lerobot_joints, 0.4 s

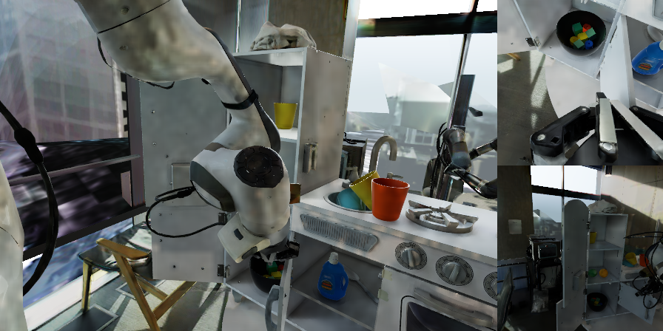R joints -26 -5 12 -151 94 162 61, 479 -119 349, 59 17 -79, 29 -96 0, 0. Camera -79 -350 712, 86 46 -23, 48 -88 4
{"j1.pos": -26.3, "j2.pos": -4.9, "j3.pos": 12.5, "j4.pos": -151.1, "j5.pos": 93.9, "j6.pos": 161.8, "j7.pos": 60.7, "grip.pos": 0}

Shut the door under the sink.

{"j1.pos": -31.2, "j2.pos": 1.1, "j3.pos": 9.0, "j4.pos": -144.4, "j5.pos": 94.6, "j6.pos": 158.4, "j7.pos": 56.3, "grip.pos": 0}
